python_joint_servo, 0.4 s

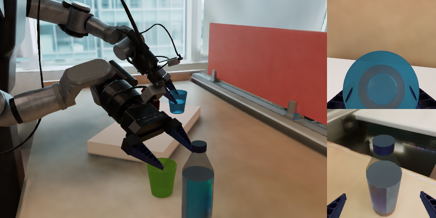R joints -9 -22 -6 -106 34 72 -26, 405 -544 164, 47 -80 -38, -86 -51 0, 103. L joints -80 31 -80 -60 57 32 53, 606 1 127, 61 -35 -71, -50 -87 0, 74. Camera 195 -1119 467, 29 91 -31, 95 -30 -1
right.servo_j([-0.157, -0.376, -0.111, -1.845, 0.602, 1.261, -0.450])
right.gripper.move(0.103)
left.servo_j([-1.391, 0.549, -1.402, -1.053, 1.002, 0.551, 0.926])
left.gripper.move(0.074)

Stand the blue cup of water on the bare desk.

left.servo_j([-1.330, 0.564, -1.289, -1.046, 0.916, 0.604, 0.869])
left.gripper.move(0.055)
